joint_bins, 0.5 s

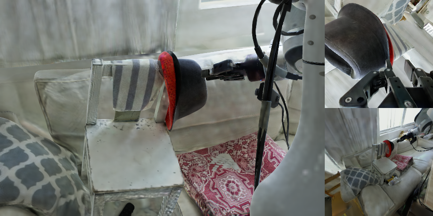R joints -12 27 -22 -123 90 105 -100, 592 -124 522, 60 70 -38, -35 66 67, 30. Camera -204 349 1153, 71 -30 -63, -39 -92 0

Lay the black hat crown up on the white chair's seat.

128 132 130 131 130 128 127 87
